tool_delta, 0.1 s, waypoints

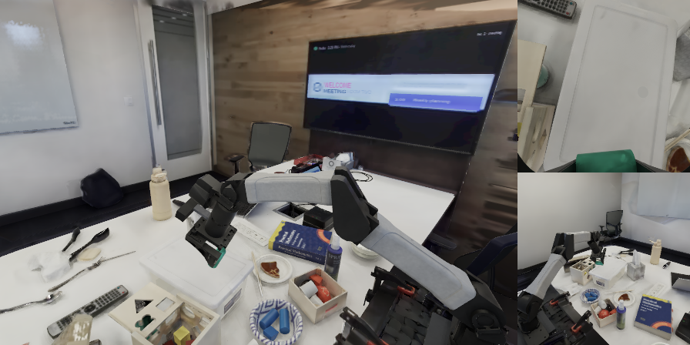R -101 463 586, -39 87 29, 35 -15 93, 59. Camera 669, 1 34 94, 100 -3 0

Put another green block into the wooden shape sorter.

R512381497498507519459
